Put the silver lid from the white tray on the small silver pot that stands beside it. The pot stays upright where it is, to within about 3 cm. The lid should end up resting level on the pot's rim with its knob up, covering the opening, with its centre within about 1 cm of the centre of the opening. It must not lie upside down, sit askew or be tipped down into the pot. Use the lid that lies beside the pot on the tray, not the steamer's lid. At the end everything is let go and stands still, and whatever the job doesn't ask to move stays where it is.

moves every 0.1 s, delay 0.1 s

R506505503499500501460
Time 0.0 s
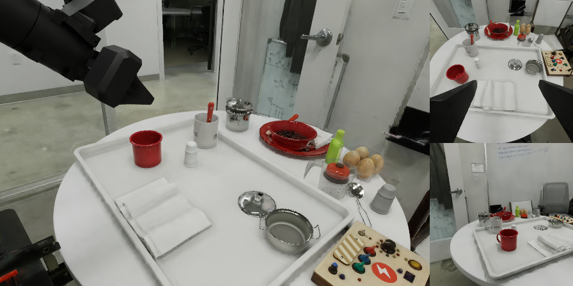C530 R473536349555564554570501428087

R512510505499501501460
R525520510498502503467
R534527515497502503489
R543535519496502504506
R546539521496502505500
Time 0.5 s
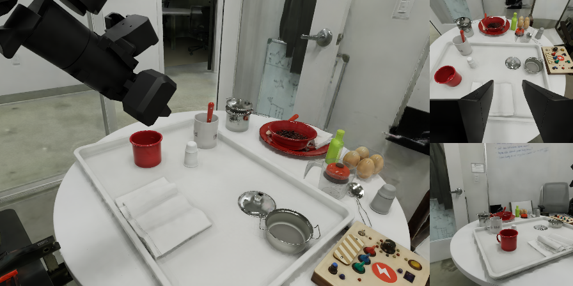C530 R484546353553568550567501426040

R547542521496503505500
R546542521496503505500
R545544521496502505500
R544544521496502505500
R541546521496503505500
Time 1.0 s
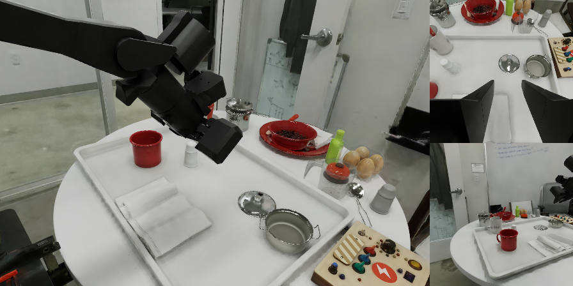C530 R507568363549577542564501423038

R539546521496503505500
R533543518496502504500
R529539516497502504500
R521532512497502503500
R516527511498502502500
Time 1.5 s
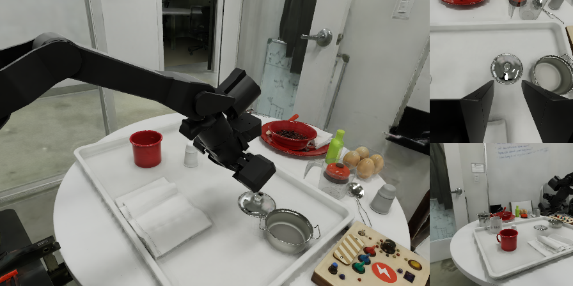C530 R522589372544582536561501421038

R510518507
R506512505499500501500
R503505503
R501501502
hold
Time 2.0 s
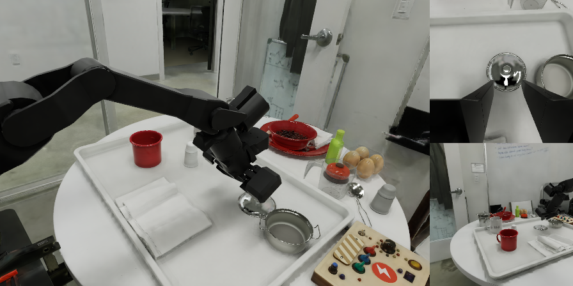C530 R527598374542585532560501420038

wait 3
R504502503
R509504506
R515513509
R519518512
R515520511
